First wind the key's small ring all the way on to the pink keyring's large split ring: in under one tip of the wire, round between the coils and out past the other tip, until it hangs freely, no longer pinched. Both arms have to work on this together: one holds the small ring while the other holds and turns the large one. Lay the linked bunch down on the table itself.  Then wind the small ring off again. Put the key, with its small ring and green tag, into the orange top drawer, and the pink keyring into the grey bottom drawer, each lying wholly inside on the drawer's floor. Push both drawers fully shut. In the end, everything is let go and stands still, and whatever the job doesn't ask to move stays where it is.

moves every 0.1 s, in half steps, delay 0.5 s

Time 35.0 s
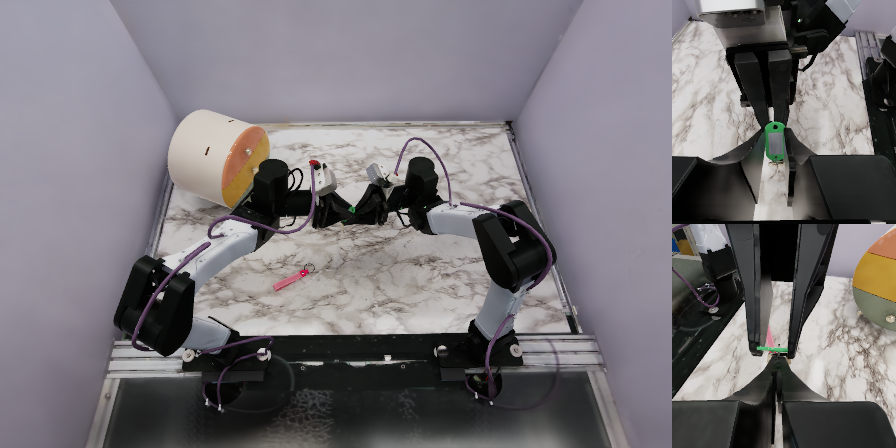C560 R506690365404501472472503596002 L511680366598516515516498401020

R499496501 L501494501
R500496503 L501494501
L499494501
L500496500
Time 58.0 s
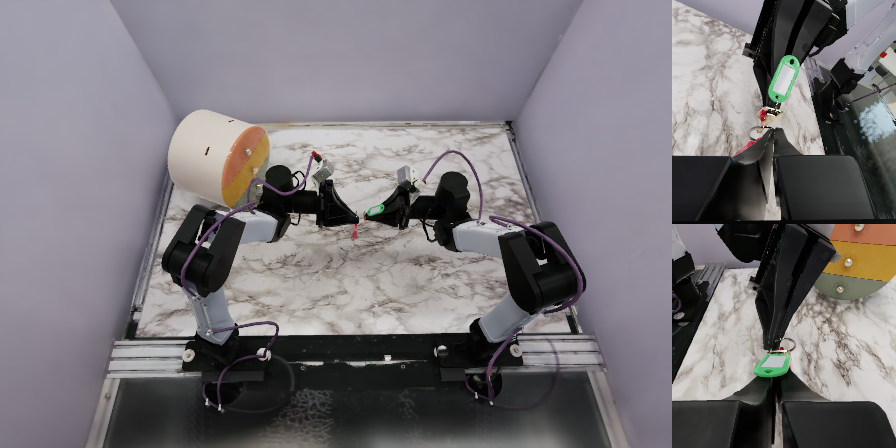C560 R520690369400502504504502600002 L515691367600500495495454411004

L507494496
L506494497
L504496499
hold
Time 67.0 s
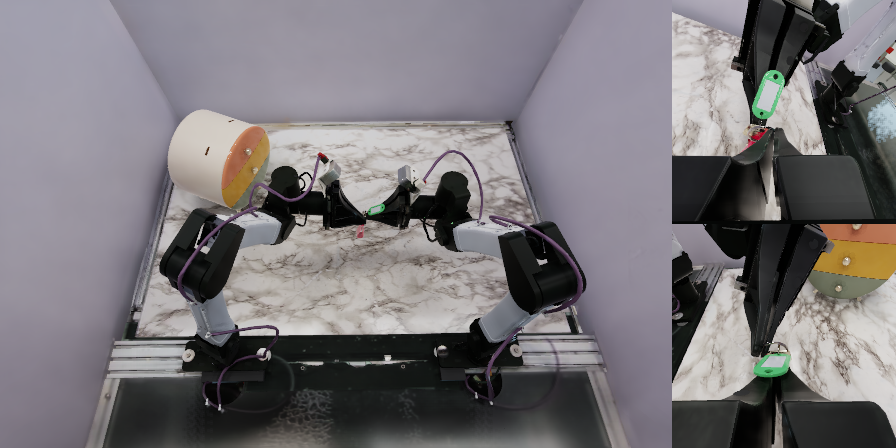C560 R521690369400502505505502600002 L519689366600499495495460408004

L500508497
L500504500
hold
hold
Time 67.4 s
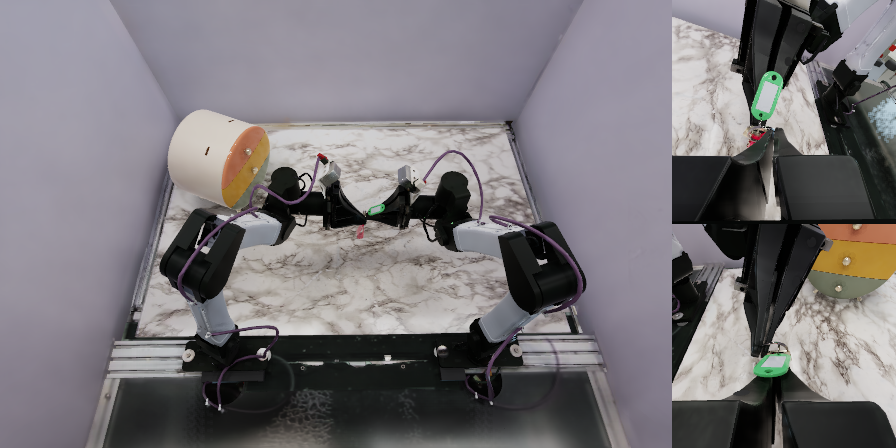C560 R521690369400502505505502600002 L519689365600499495495462407004

L500504500514500500497
L499506499531500501497
L499508496545500498497
L497508494552500497497
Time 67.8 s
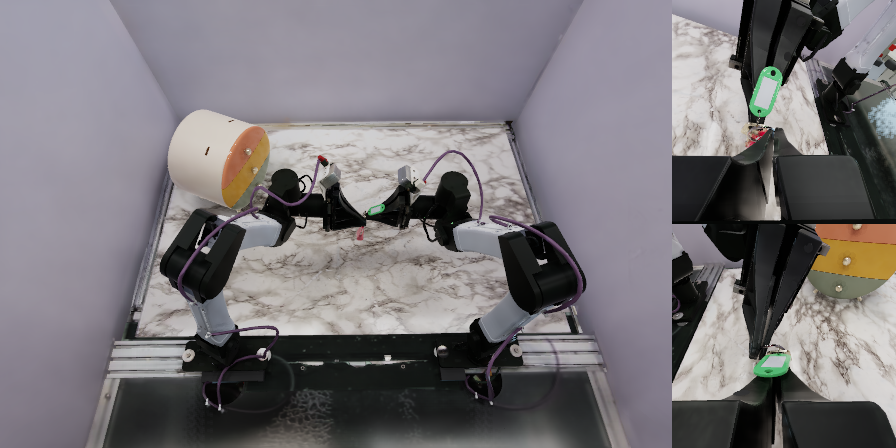C560 R520690369400502505505502600002 L519690365600499495495462408004

L497506494555500497497
L499504496558500497497
L499504496561500497497
L500504497561502497497
L499502499545502498497
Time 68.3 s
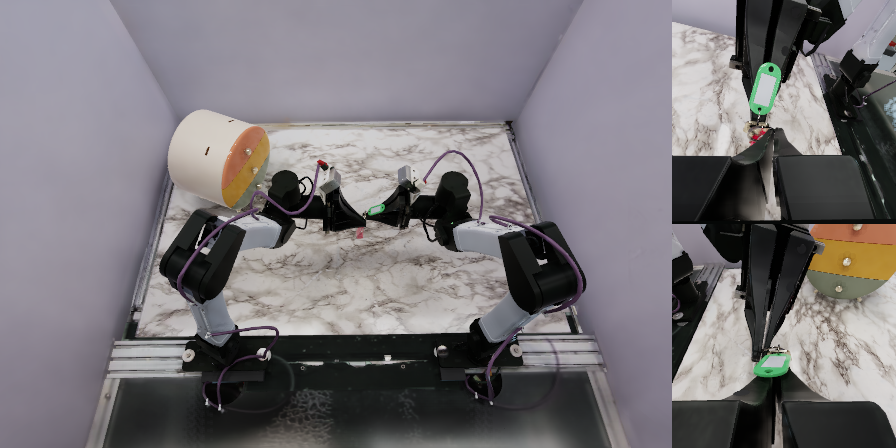C560 R520690369400502504504502600002 L519691365600500495495477403004

L499500499528502498497
L499498496514502500497
L499496496507502499497
L499496496
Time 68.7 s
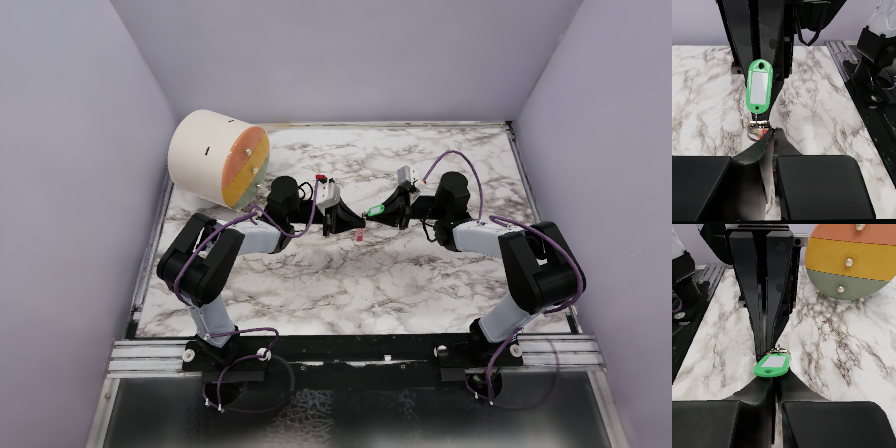C560 R520690369400502504504502600002 L519692365600500496496504400004

L500496494
L499496496
L499496496
L499498496
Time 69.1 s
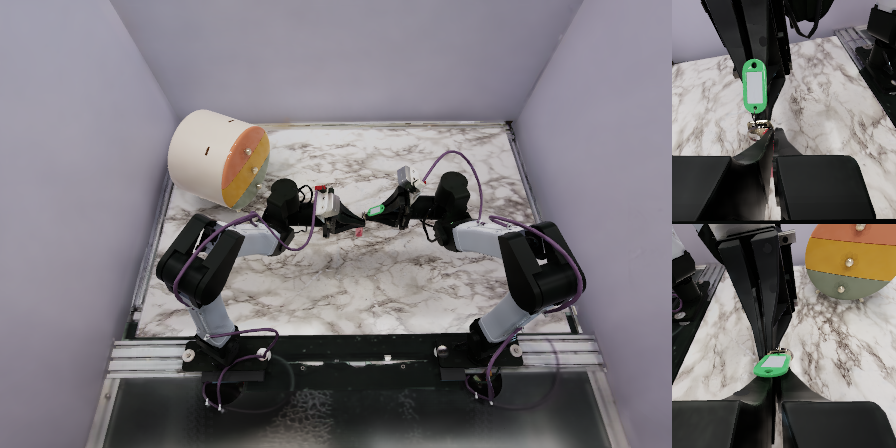C560 R520690369400502504504502600002 L519693365600500496496516401004

hold
hold
hold
hold
L497500497
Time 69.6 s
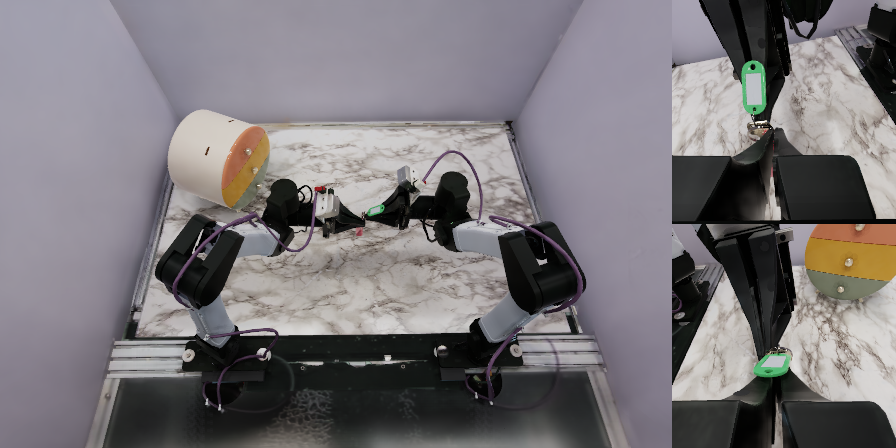C560 R520690369400502504504502600002 L519692365600500496496516401004

L496500498
L493502498
L494502500
L496502498
L496502498
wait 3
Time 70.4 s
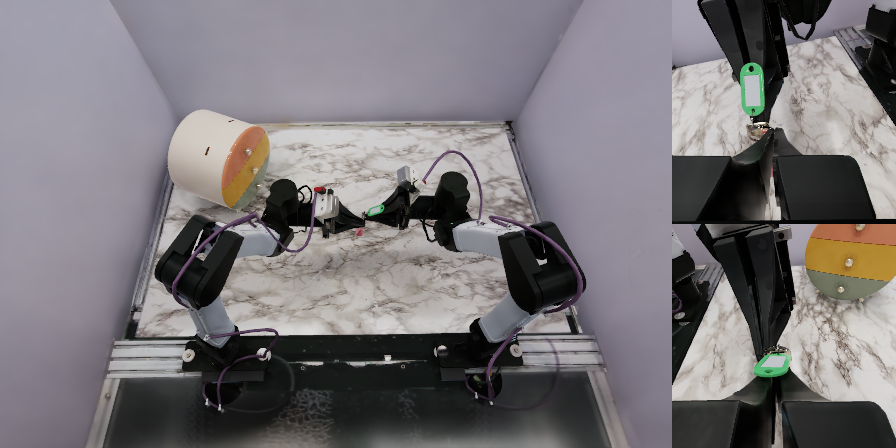C560 R520690369400502504504502600002 L518692364600500495495517402004

hold
hold
L498504504
L498504507
L498504507
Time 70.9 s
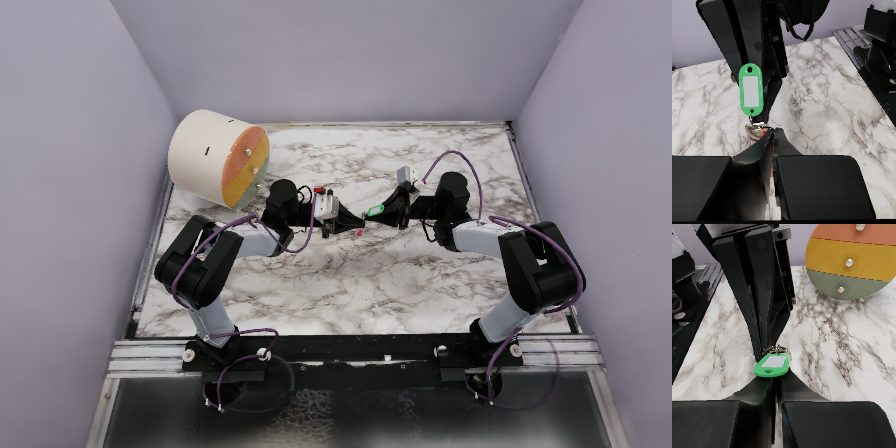C560 R520690369400502504504502600002 L518692364600500494494517402004

L498504507
L500504506
L501504504506496500497
L504506504514496500497
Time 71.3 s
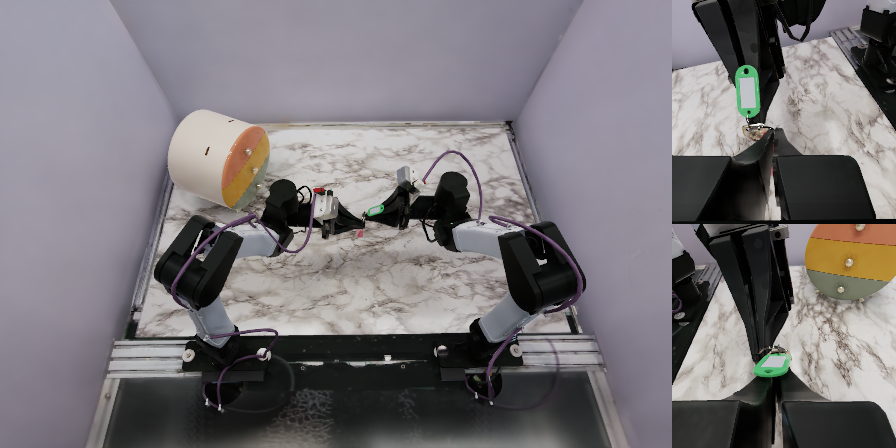C560 R520690369400502504504502600002 L518692363600500493493517402004

L504508504530496499497
L504512502541498500497
L504512502551498499497
L503512500554498499497
L503512500555498497497
L503512500557498499497
L503512500558498497497
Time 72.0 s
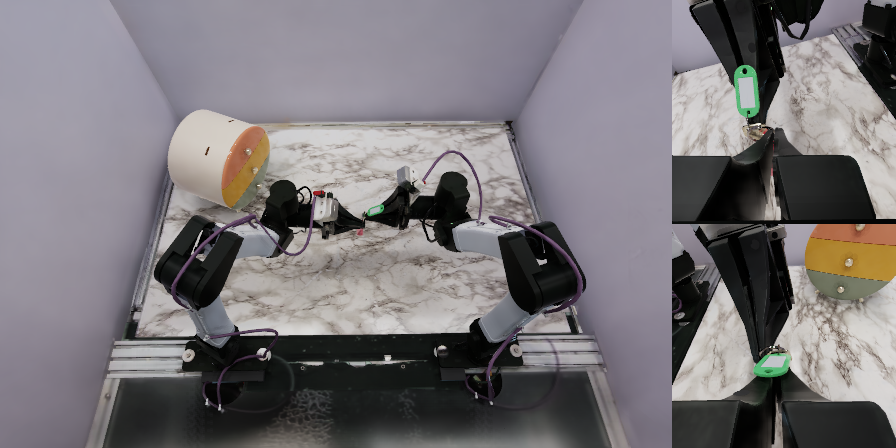C560 R520690369400502504504502600002 L518693363600500493493526404004

L504514502558498497497
L504514502558498497497
L504514504558498497497
L506518506557498499497
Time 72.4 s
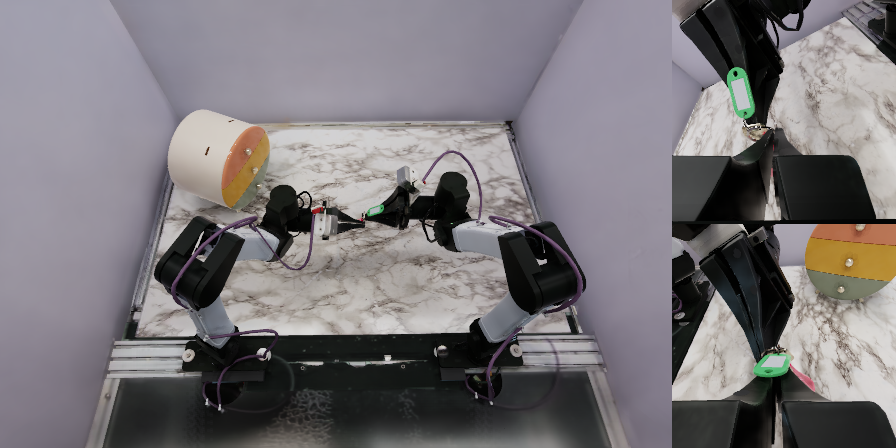C560 R520690369400502504504502600002 L518694363600500493494549413004

L506520506557500499497
L507520507558498497497
L507520507558498497497
L506518506558498497497
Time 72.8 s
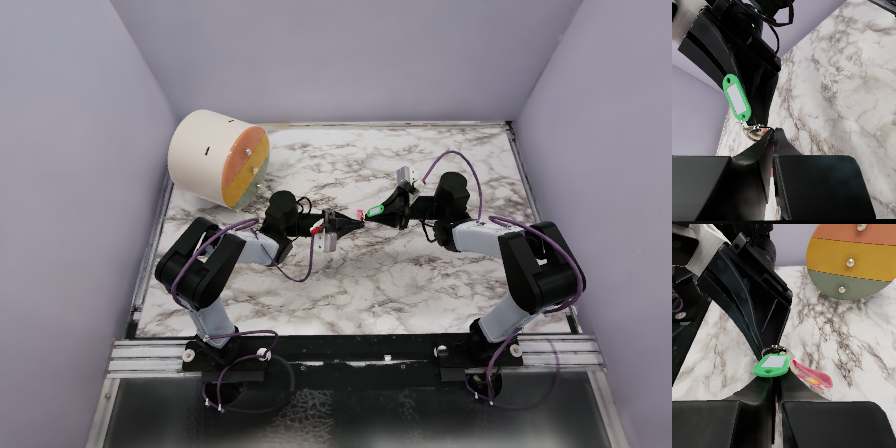C560 R520690368400502503503502600002 L518694363600501494495570429004

L505518509557498499497
L505518509557498499497
L505518509557498499497
L504516507558498497497
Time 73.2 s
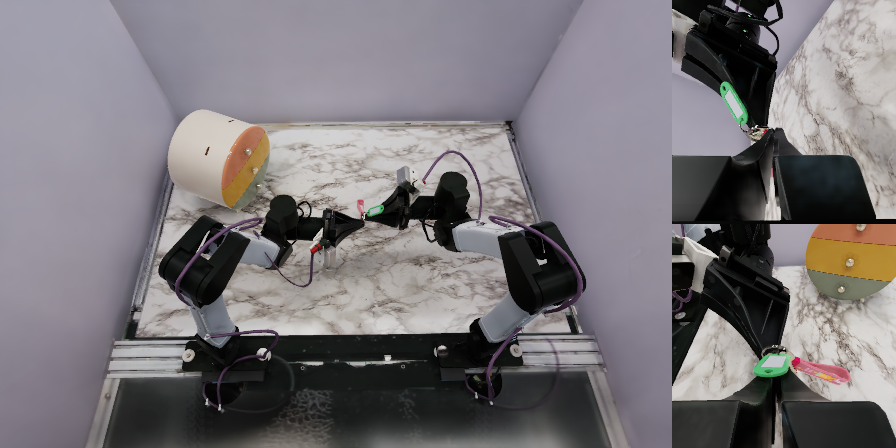C560 R520690369400502504504502600002 L518695364600501493496587450004

L504516507558498497497
L504516507558498497497
L503516509558498497497
L504514510558498497497
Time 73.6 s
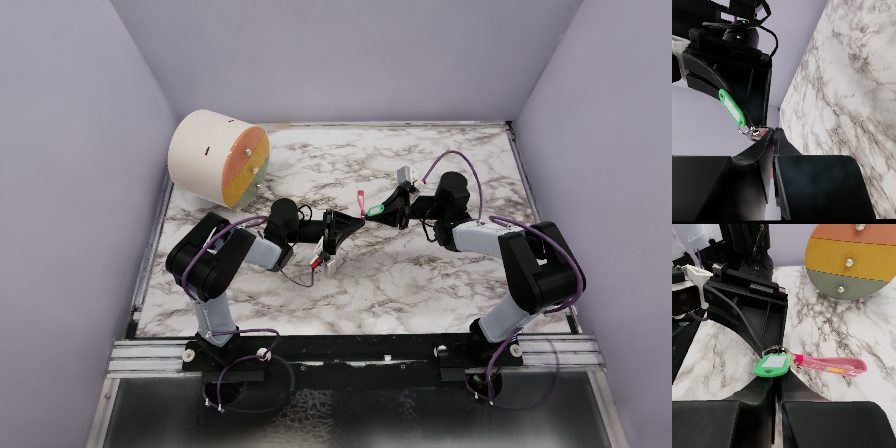C560 R520690369400502504504502600002 L518696365600501493497597474004

L503514511558498497497
L503512509542498498497
L503510509527498499497
L503510509514500500497
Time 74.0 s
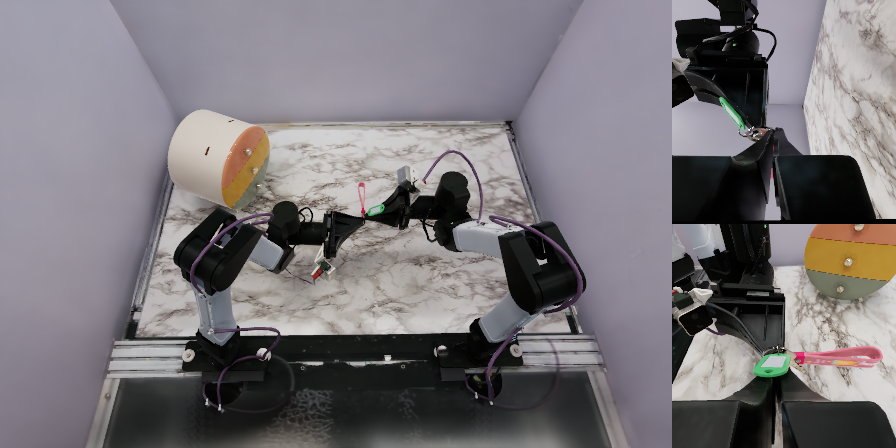C560 R520690369400502504504502600002 L519697366600501494499600500004

L503510509507500502497
L503510509
L503510509
L504510507
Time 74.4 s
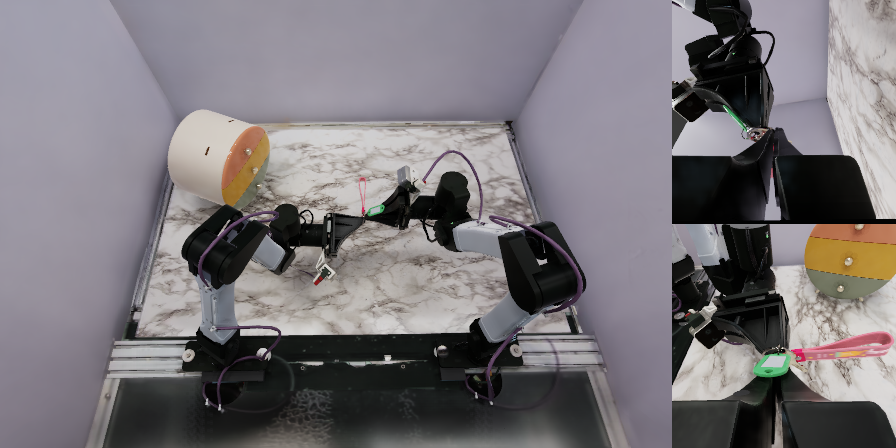C560 R520690369400502504504503600002 L519698366600501495500598522004

L503508506
L503508503
R499498496 L501508501
R499500496 L503506500
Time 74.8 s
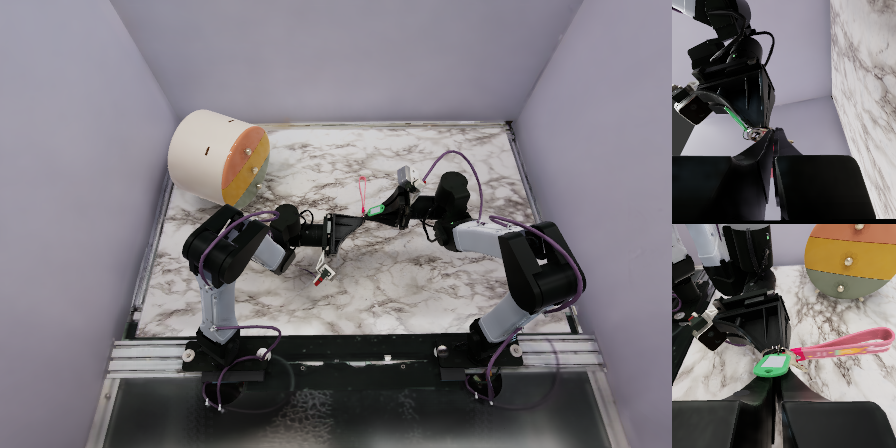C560 R520690369400502504504503600002 L519698367600501495500597526004

R499500496 L501506499
R499500496 L501506499
L501506499
L501506499
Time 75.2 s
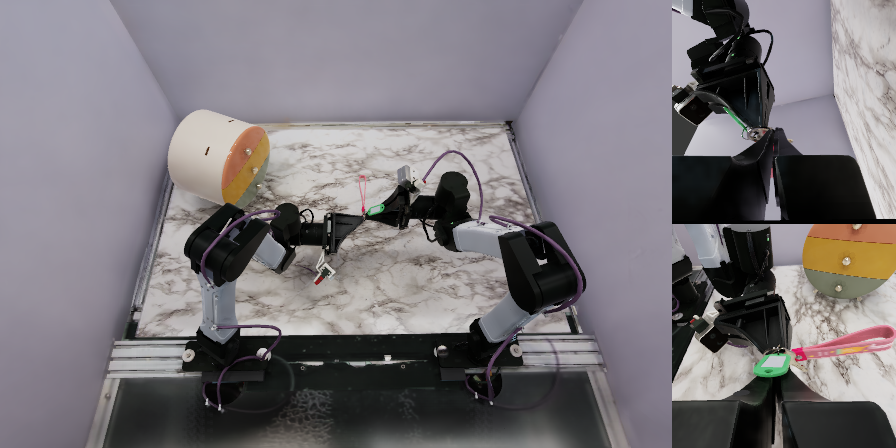C560 R520690369400502505505503600002 L519698367600501495500596527004

L501506499
L501506499
L501506499
L501506499
L501504499
L501504499
hold
hold
L501504499
L503506500
L503506500500500500514
L503506500499500501509
R499496499 L501506501499498501507
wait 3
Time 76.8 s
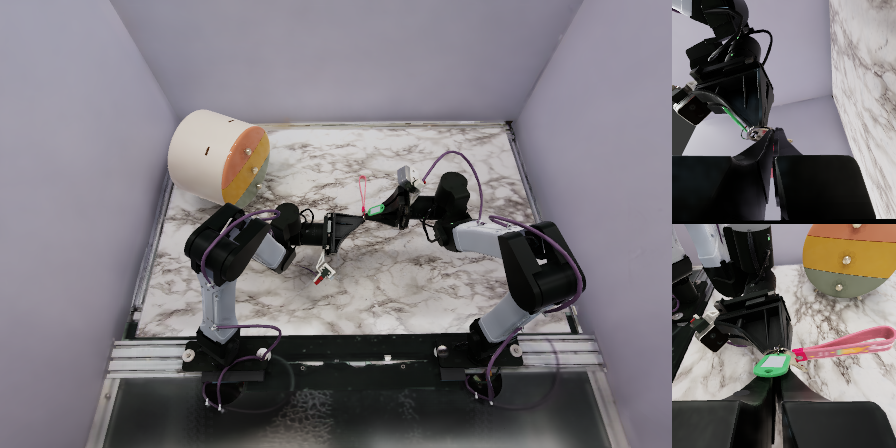C560 R520690369400502505505503600002 L519699367600501495500597526004

hold
hold
hold
L494498503
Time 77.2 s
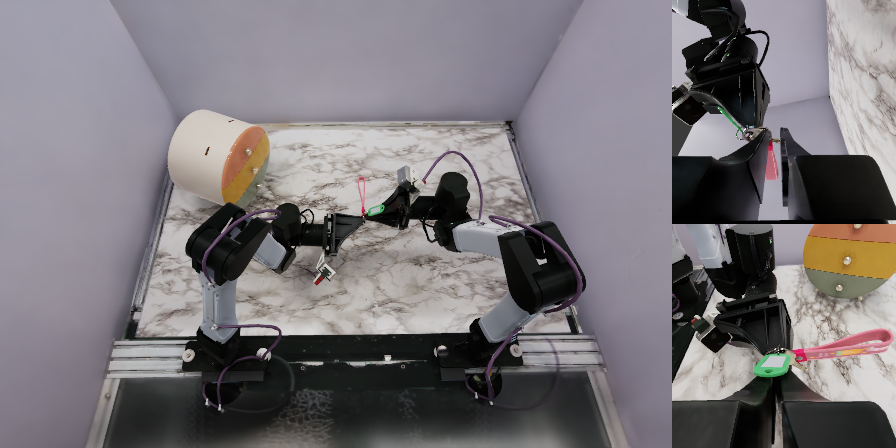C560 R520690369400502505505503600002 L519700367600502495499597525013

L486498502
L480498502
L474498502
L469472508501500499531
L466444516501500499531
L469442513462500500524
L482436504428504497500
R500504503 L492448497395506497500
R500504503 L496462496376506497500
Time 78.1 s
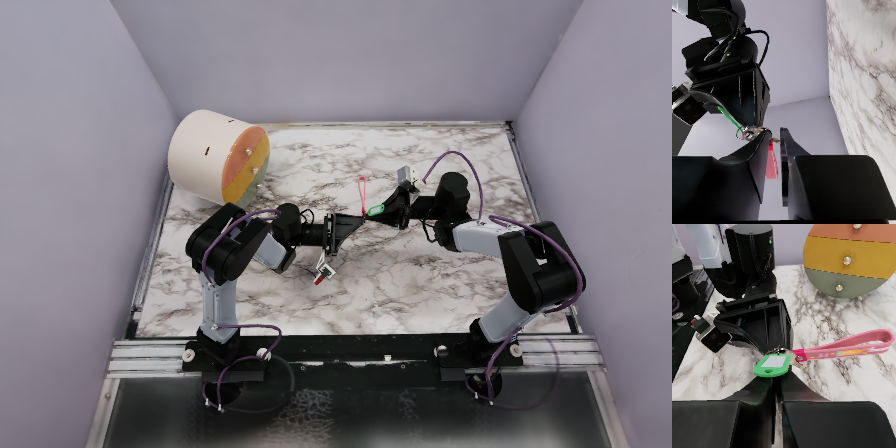C560 R520690369400502505505502600002 L518700368600503495499597524020

R500504503 L497466497367504499500
R501504504 L496460496364504496500
R501504504 L496456496364504496500
L494456497361504496500
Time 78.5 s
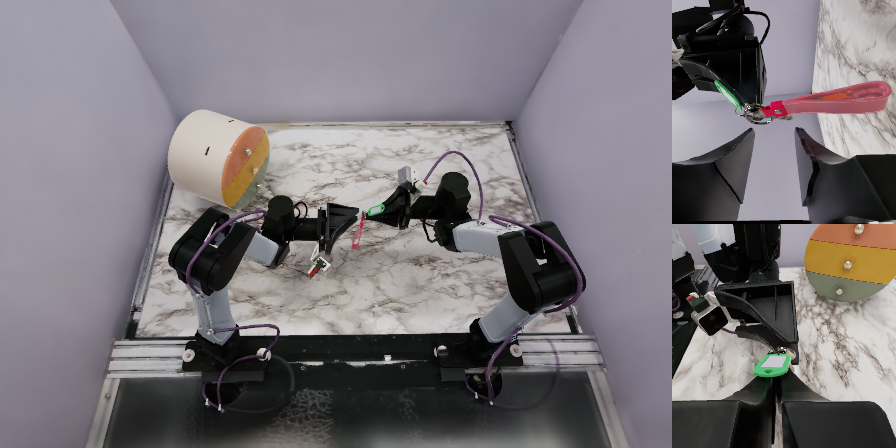C560 R520689369400501504504500600002 L515697370600505498495600493044

L496456496361504496500
L494456494361504496500
L496462493360504498500
L494470494360504498500
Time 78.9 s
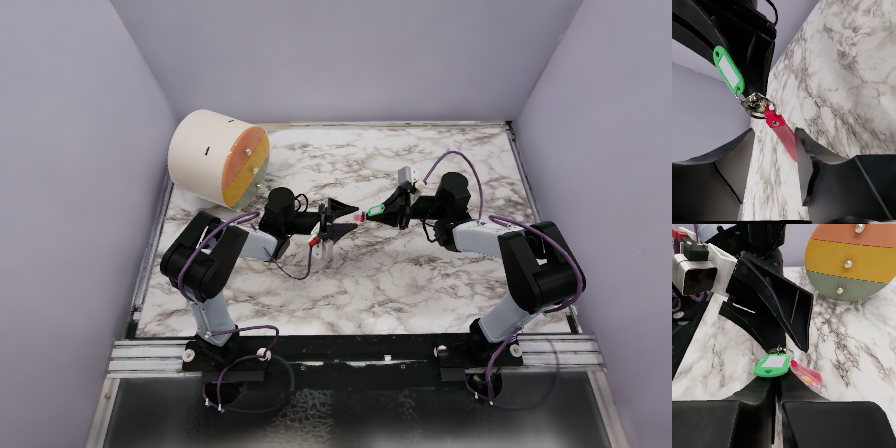C560 R520690369400501504504501600002 L515698370600505497495571430044

L494474494359504499500
L493470496360506498500
L494466497402506496500
L493462498448506494500
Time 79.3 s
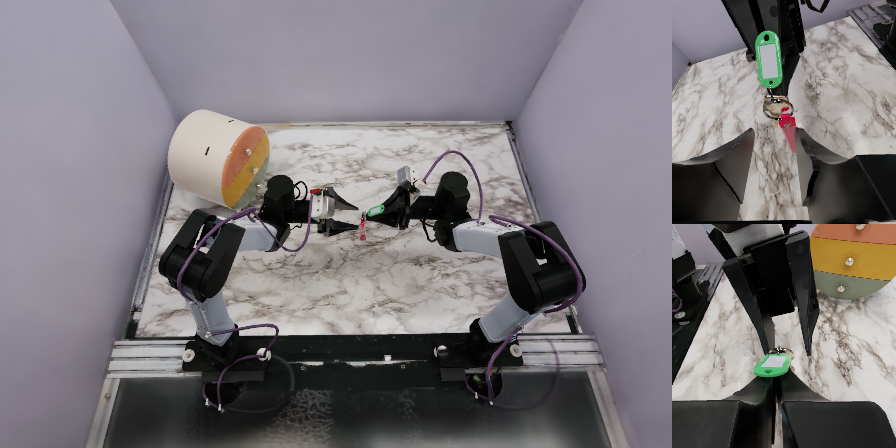C560 R520690369400502504504502600002 L515696370600503498497509400044

L493458498486508491500
L494458500507508490500
L494458503516508491500
L494460506521506491500
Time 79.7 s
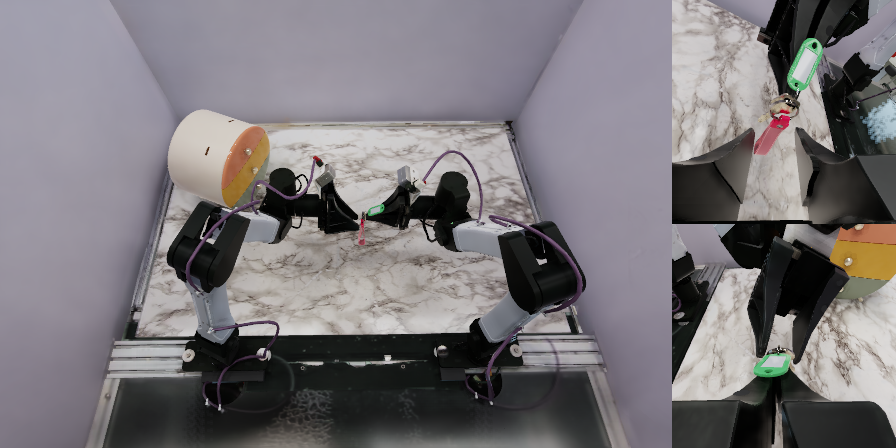C560 R520690369400502504504502600002 L515698370600504498501439421044

L494464506523506489500
L496470504521504491500
L499476501519502493500
L501482501513502496500
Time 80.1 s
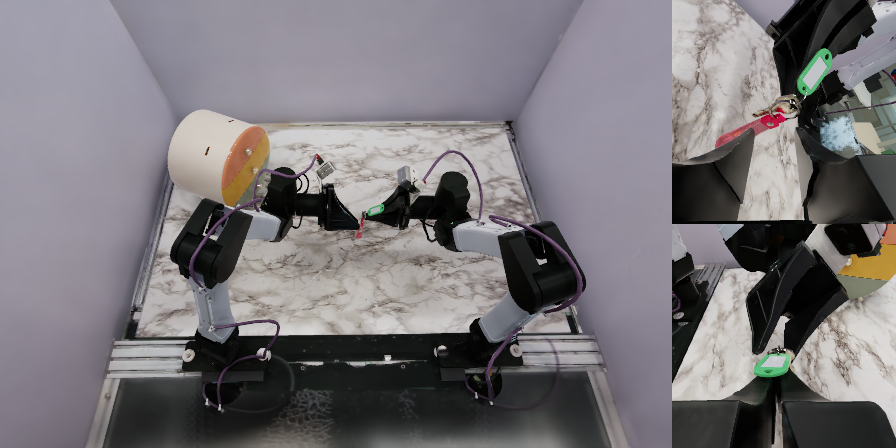C560 R520690369400502504504502600002 L515698369600504498501427431044

L501488501509500497500
L501492501506500497500
L500494500
hold
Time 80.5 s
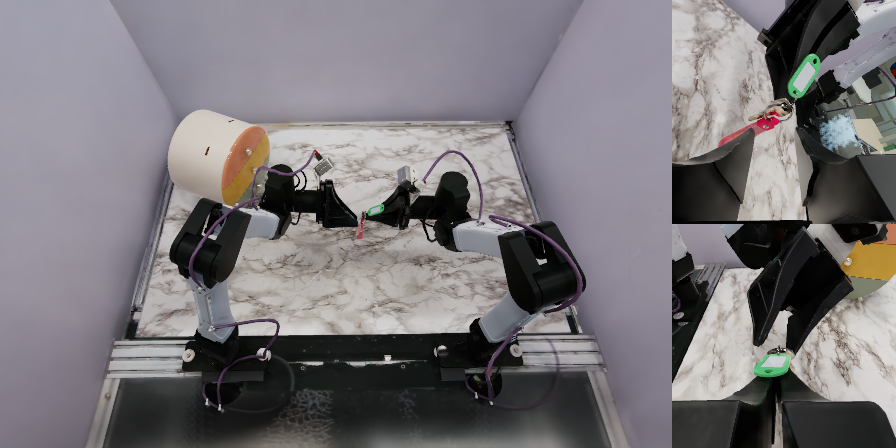C560 R520690369400502504504502600002 L514694369600501495497432427044

hold
hold
hold
L500504500
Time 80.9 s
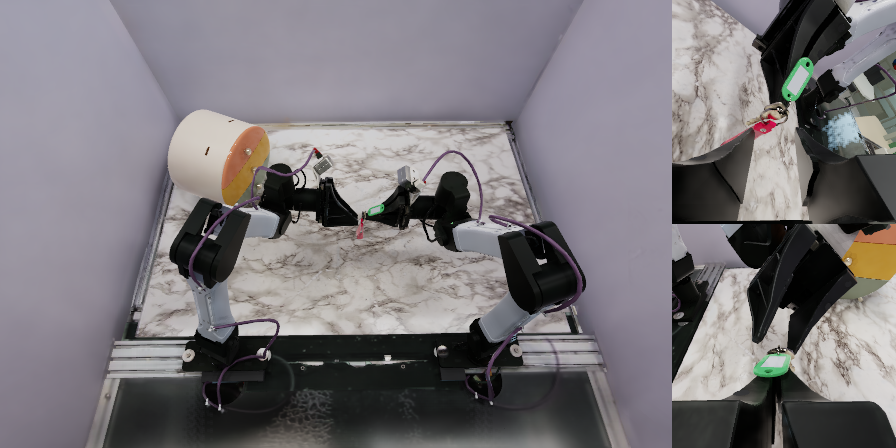C560 R520690369400502504504502600002 L514693370600499495495434425044

L500504500
L508504500
L516504502
L520504503
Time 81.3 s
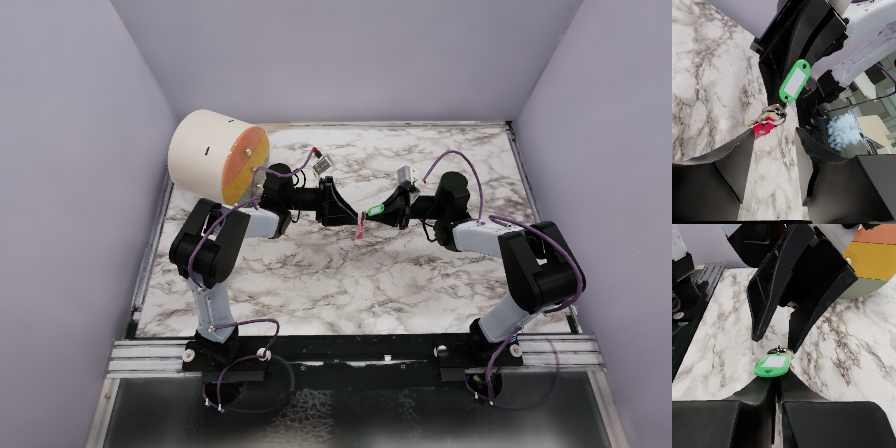C560 R520690369400502504504502600002 L515692370600499494495435424044

L523504503
L527504505
L530508505
L527510508496496501500
L520516509494496503492
L514518509493496504492
L513520507493496504484
L511520506493498504484
L511520506493498504484
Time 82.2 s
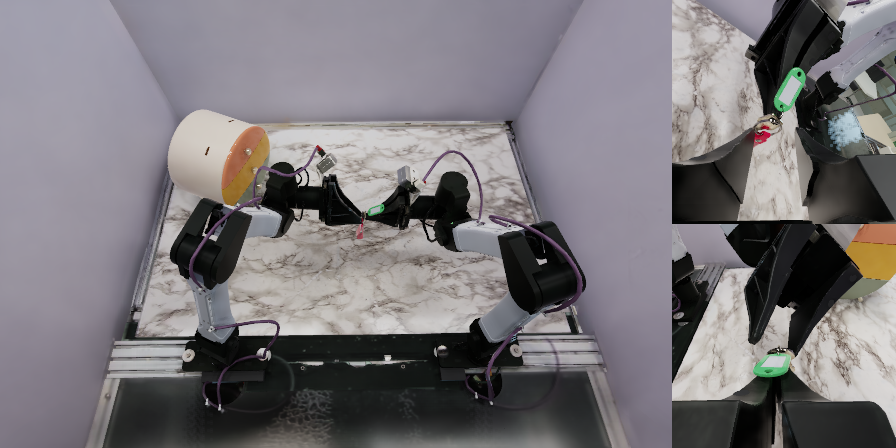C560 R520690369400502504504502600002 L517690369600498493494437422044

L511518503494500503484
L510516502494500503487
L507516499496500501489
R499498496 L500512503497498503492
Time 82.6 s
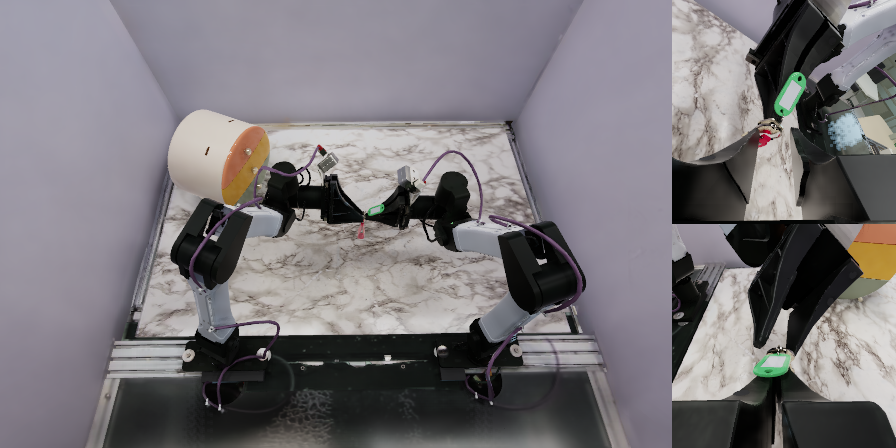C560 R520690369400502504504502600002 L518690370600498495495437423026

R499498496 L498512504497498503494
R499498496 L497510503497498503495
R499498496 L497510503497498503495
R499498496 L497510503497498503495
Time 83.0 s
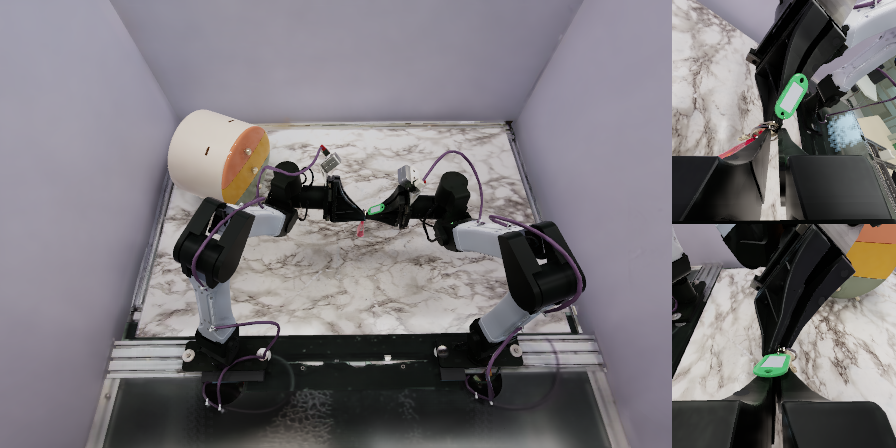C560 R521690370400502506506502600002 L519691370600499494494436424007

R499498496 L497510503
R499496496 L497508503
R499496496 L497508503
R499496496 L499506501
R499494496 L499506501
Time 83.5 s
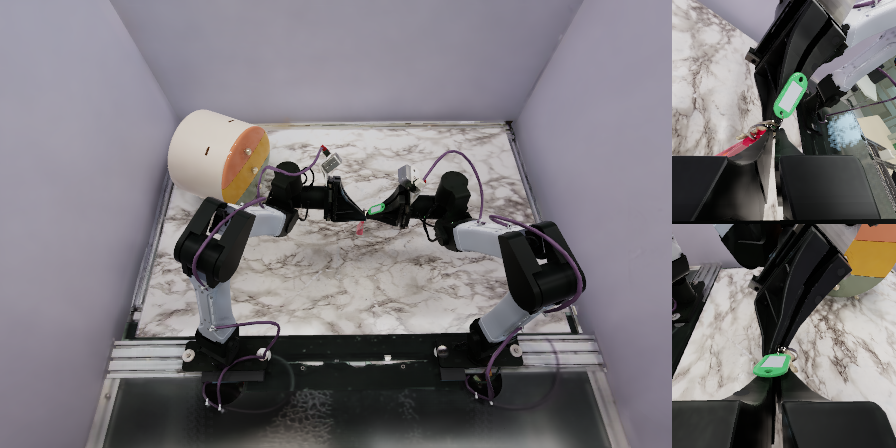C560 R521690370400502506507503600002 L519691370600499494495436424006

R499494496 L500506500
R499494496 L500506500
R499494496 L500504500
R499494496 L500504500
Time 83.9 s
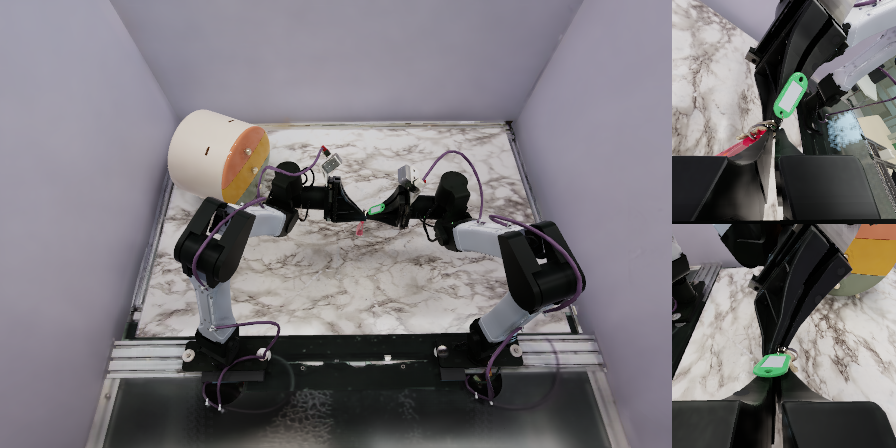C560 R521691370400502506507504600002 L519692370600499494495436424006

R499494496 L499504501
R499494496 L500504500
R499494496 L500504500
R499494496 L500504500
R499494496 L499504501
R500494497 L499504501
R500494497 L500504500
R500494497 L500504500
R500496497 L500504500497498500514
R500496497 L500504500497498500509
R500496497 L500504500497498500508
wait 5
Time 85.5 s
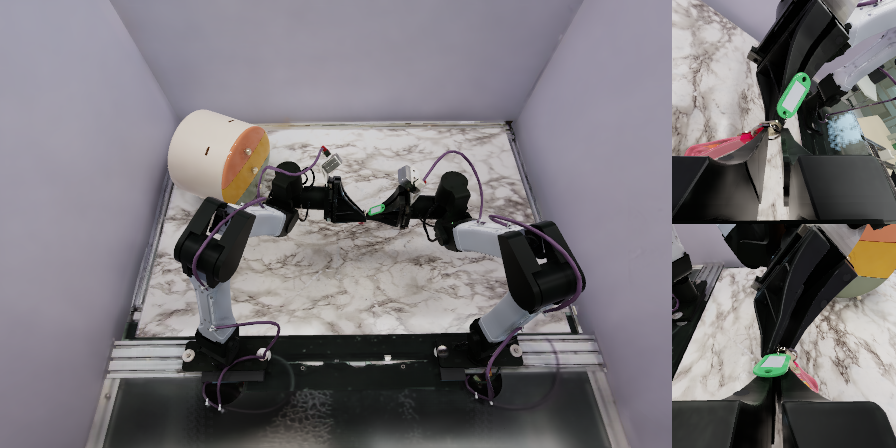C560 R521690369400502505505502600002 L519692370600499494495435424014

hold
L493504501
L487504501
L483504500
L477504499
L479504501
L476504501499502501530
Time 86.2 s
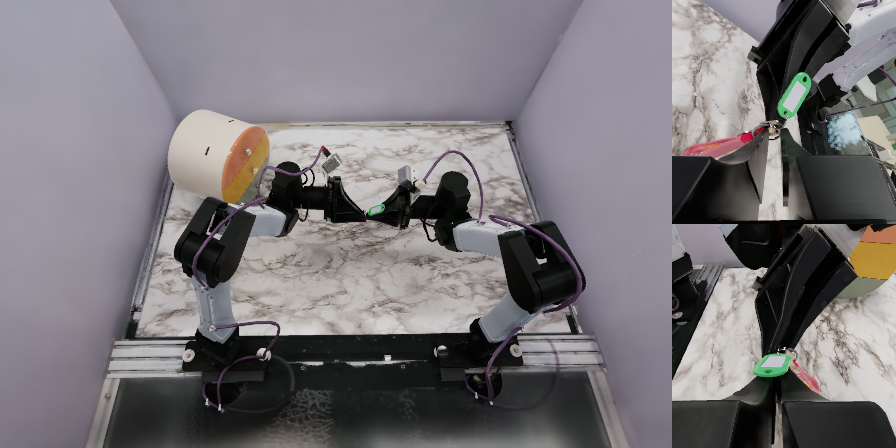C560 R521690369400502505505502600002 L519692370600499494495435424014

L472504502497502503530
L469504502497500503524
R499496493 L467512509496496504500
R497496491 L470514509496496504500
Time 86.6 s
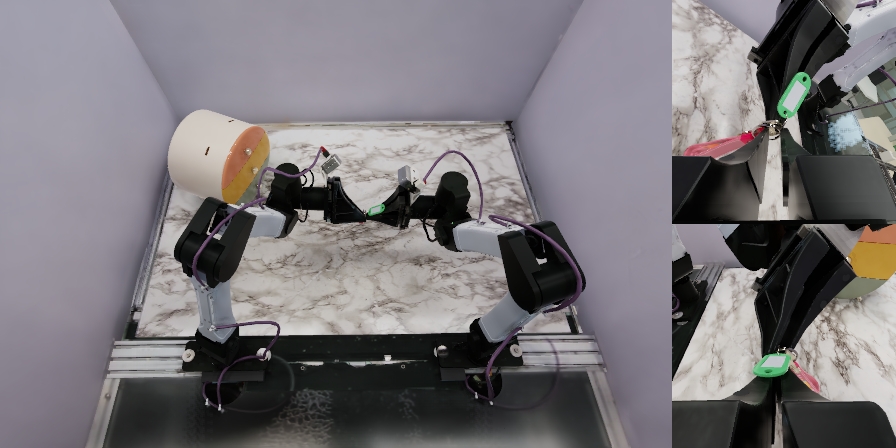C560 R521690369400502505505502600002 L519692370600498495495436423014

R499496493 L476508509496498504500
R499496493 L480502511
R501514507493504498498 L489486503
R504536521483512494498 L495472491511508495500
